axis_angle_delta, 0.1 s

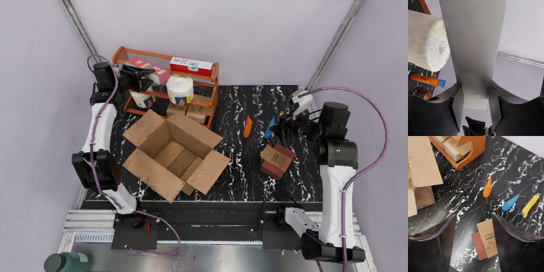R 263 -238 353, 75 52 -42, 57 -82 1, 49. L 493 234 364, 80 -54 -25, 27 -5 96, 33. Camera -159 2 975, 51 3 -86, 1 -100 -2

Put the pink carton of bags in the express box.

right position: 0.0 0.0 0.0; rotation: -0.24 -0.42 0.88 0.1; gripper: 4.9
left position: -4.2 -2.9 -0.8; rotation: 0.15 0.98 0.15 10.4; gripper: 0.0
